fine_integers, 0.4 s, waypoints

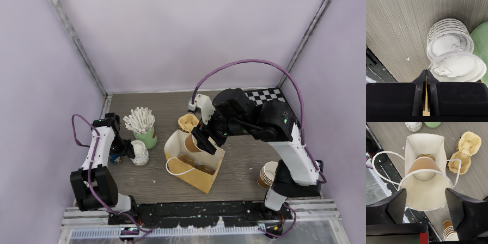R 167 -11 400, 35 62 -70, 87 -49 0, 68. L 233 306 123, -3 0 -100, 99 -17 -3, 2. Camera -138 49 940, 56 1 -83, -2 -100 -3
16697,-1091,40050,-22347,-13033,-9390,6834,23327,30563,12328,-23882,-20151,321,175

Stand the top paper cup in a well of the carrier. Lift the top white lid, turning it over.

16585,-1107,37604,-23196,-13292,-8438,7244,23322,30563,12327,-23881,-20149,327,76
